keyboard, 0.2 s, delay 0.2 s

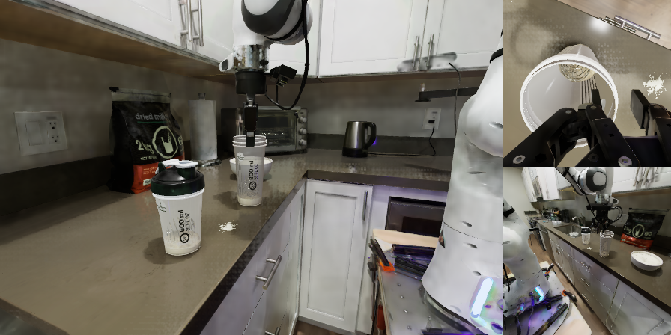R -3 79 627, -1 100 0, 0 0 -100, 35. Camera 261, 0 23 97, 100 0 0

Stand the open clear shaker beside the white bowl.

> x35
